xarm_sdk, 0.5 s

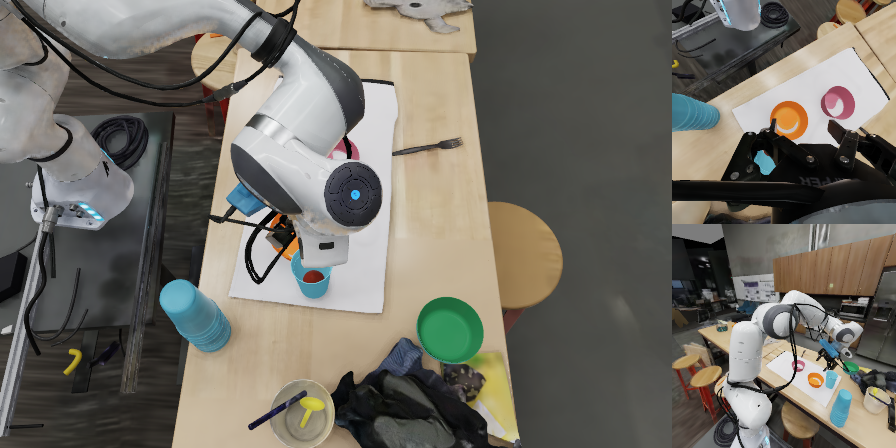R 453 -191 177, -24 44 -86, 68 71 18, 88. Camera 493 -591 902, 3 45 -89, 100 -7 0
arm.set_servo_cartesian([452.6, -190.6, 177.1, 168.2, -28.0, 142.0])
arm.set_gripper_position(850)

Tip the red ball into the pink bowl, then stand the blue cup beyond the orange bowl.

arm.set_servo_cartesian([477.9, -254.9, 153.8, 174.2, -39.1, 125.0])
